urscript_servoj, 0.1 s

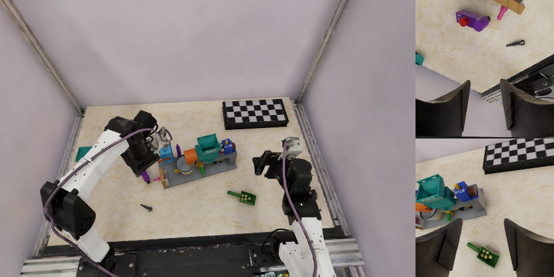R joints -3 37 31 -11 -14 13, 282 -271 226, 94 20 -29, 11 -95 -30, 70. L joints -27 100 98 -82 -7 25, 291 196 198, 13 5 -99, -79 -60 -13, 52. Camera -131 -43 983, 56 -3 -83, -6 -100 0
servoj([-0.0536, 0.6472, 0.5447, -0.1855, -0.2427, 0.2315]) # right
rq_move(56) # right
servoj([-0.4779, 1.7460, 1.7062, -1.4265, -0.1146, 0.4431]) # left
rq_move(109) # left

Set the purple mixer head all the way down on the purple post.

rq_move(55) # right
servoj([-0.4162, 1.8200, 1.7993, -1.4482, -0.1075, 0.2318]) # left
rq_move(111) # left
